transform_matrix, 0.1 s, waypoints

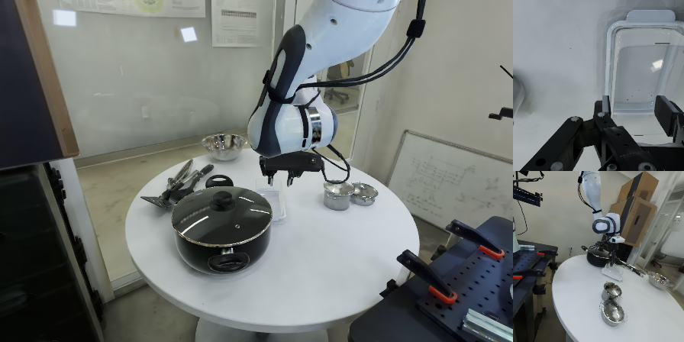R 597 83 110, 27 -15 -95, 56 83 3, 47. Camera 42 555 515, 73 -51 -45, -56 -83 3
matrix: -0.786 0.557 0.269 0.597 0.538 0.830 -0.147 0.083 -0.306 0.029 -0.952 0.110; gripper: 0.047

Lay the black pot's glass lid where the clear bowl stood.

matrix: -0.805 0.564 0.182 0.577 0.559 0.825 -0.086 0.137 -0.199 0.032 -0.979 0.186; gripper: 0.068
